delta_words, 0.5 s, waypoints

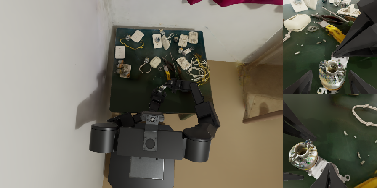R 197 1162 432, -78 58 25, 21 -15 97, 0. L 164 1162 397, 33 40 85, 92 5 -38, 57. Camera 1195, 1 96 30, 100 -1 0

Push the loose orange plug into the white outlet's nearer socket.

R right 39 up 43 near 12 tipaway 0 open 39 L right 12 up 71 near 15 tipaway 1 cw 1 tipright 2 open 1
